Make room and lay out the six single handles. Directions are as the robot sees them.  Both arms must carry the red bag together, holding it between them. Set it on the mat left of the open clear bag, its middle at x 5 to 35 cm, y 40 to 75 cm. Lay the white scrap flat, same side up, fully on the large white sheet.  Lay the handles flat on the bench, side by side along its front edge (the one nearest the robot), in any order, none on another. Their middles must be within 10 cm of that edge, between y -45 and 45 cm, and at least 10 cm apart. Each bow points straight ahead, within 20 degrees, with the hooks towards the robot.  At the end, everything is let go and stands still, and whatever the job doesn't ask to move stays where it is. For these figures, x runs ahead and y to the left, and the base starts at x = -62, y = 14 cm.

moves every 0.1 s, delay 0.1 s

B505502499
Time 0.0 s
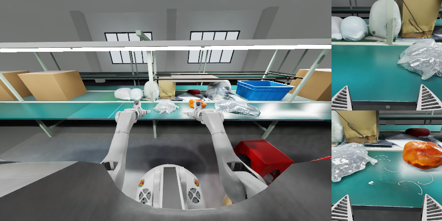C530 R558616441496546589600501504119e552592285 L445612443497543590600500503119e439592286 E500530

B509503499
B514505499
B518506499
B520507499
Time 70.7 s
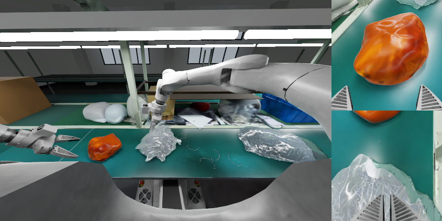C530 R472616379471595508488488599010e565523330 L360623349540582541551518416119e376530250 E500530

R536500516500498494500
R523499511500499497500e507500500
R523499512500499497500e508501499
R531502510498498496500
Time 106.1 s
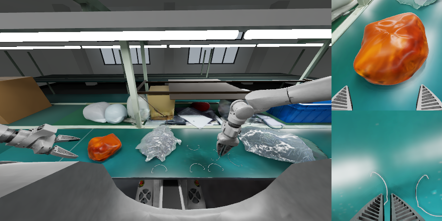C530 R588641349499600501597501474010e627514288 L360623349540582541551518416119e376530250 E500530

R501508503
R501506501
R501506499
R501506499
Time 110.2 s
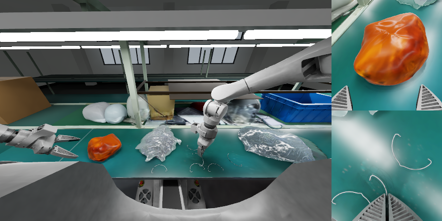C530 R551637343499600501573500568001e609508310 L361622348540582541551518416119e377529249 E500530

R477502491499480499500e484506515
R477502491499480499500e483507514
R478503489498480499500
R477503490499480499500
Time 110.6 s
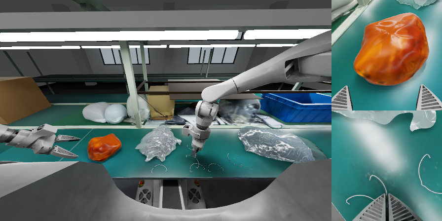C530 R541637341499600501552500586001e602509316 L361622348540582541551518416119e377529249 E500530

R477502491499481499500
R477502491499481499500
R478503492500480499500
R478503492500480499500
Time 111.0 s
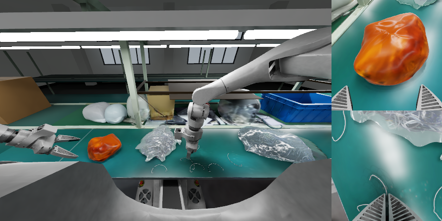C530 R530637339499600501527499596001e594509321 L361622348540582541551518416119e377529249 E500530

R477503491499480499500
R477502492499480499500
R477503493500481499500
R478503494500482499500
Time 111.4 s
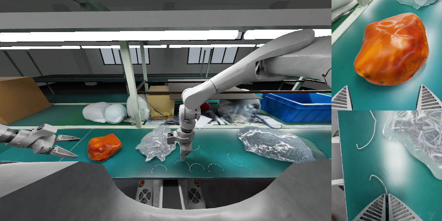C530 R521638336500600500499500600001e585509324 L361622348540582541551518416119e377529249 E500530

R485502495499488500500
R487501496500490500500
R487501499501490500500
R487501498500491500500
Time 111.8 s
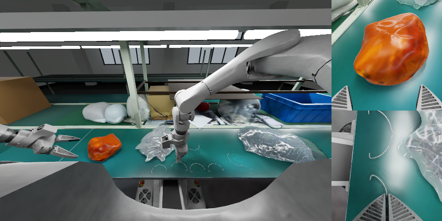C530 R515639334500600500483500599001e579509326 L361622348540582541551518416119e377529249 E500530

R489501499500492500500
R493500501501495500500
R498503501
R500505502
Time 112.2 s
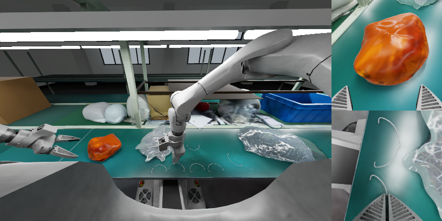C530 R512639333499600500476500597001e576508327 L361622348540582541551518416119e377529249 E500530

R501507502
R502509502
R502508502
R501505501
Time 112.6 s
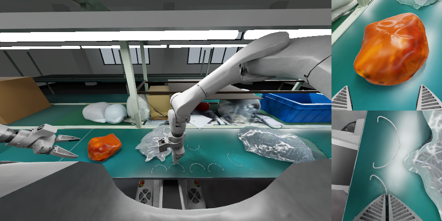C530 R512642334499600500475500597001e576510327 L361622348540582541551518416119e377529249 E500530

R501502501
R502501501
R502501502
R502501502
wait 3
R500500500500500500514
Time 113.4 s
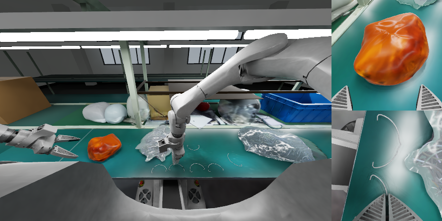C530 R512642334500600500475500597001e576510327 L361622348540582541551518416119e377529249 E500530

R500500500500500500511
R500500500500500500508
hold
hold
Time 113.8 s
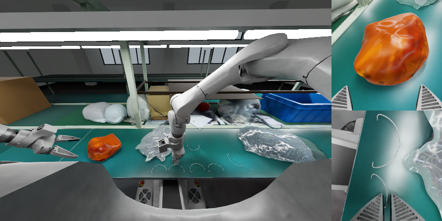C530 R512642334500600500475500597010e576509327 L361622348540582541551518416119e377529249 E500530

hold
R500489500
R500478500
R508481507500504500500
R518491514500509500500
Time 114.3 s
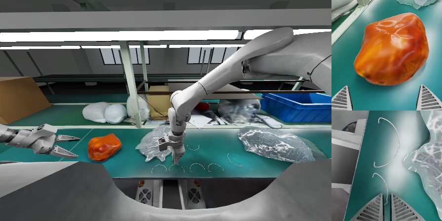C530 R512637335499600500477499597010e578507326 L361622348540582541551518416119e377529249 E500530

R527496517500512499500
R532497521500514499500
R528497519500513500500e525505493
R528497519500513500500e525507492
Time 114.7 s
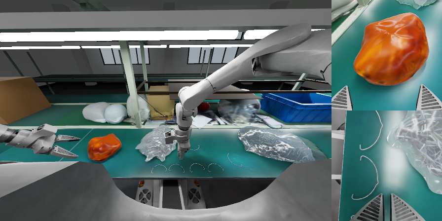C530 R523636341500600500494500600010e586507324 L361622348540582541551518416119e377529249 E500530

R530499520500514500500
R527500519500512500500
R529502516499512500500
R528502517499513500500
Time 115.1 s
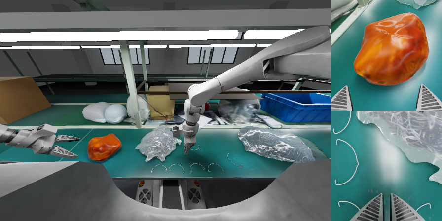C530 R534637349500600500510500599010e594509321 L361622348540582541551518416119e377529249 E500530

R526502517500512500500
R516501509500507500500
R514503505499506500500
R514503506499507500500
